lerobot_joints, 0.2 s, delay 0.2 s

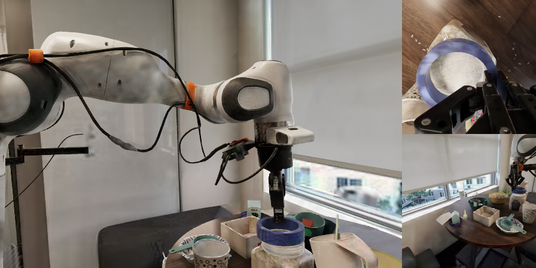R joints 11 4 -18 -98 -1 104 37, 590 -82 179, 4 -3 -100, 69 72 0, 12. Camera 162 -555 412, 44 89 -7, 89 -45 -2
{"j1.pos": 10.6, "j2.pos": 3.9, "j3.pos": -18.3, "j4.pos": -98.2, "j5.pos": -0.9, "j6.pos": 104.4, "j7.pos": 37.4, "grip.pos": 13}

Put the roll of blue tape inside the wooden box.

{"j1.pos": 11.3, "j2.pos": 5.7, "j3.pos": -16.5, "j4.pos": -92.5, "j5.pos": -0.9, "j6.pos": 100.3, "j7.pos": 39.8, "grip.pos": 0}
